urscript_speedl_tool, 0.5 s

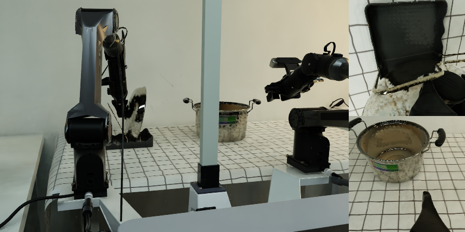R 337 134 1037, -20 51 84, 97 0 23, 44. L -194 204 1139, 1 96 30, -16 -29 94, 36. Camera 326, 0 19 98, 100 -1 0

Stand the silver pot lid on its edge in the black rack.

speedl(in_tool([0.000, 0.000, 0.000, 0.00, 0.00, 0.00]), a=5) # right
rq_move(143) # right
speedl(in_tool([0.000, 0.001, -0.002, 0.00, 0.00, 0.00]), a=5) # left
rq_move(117) # left
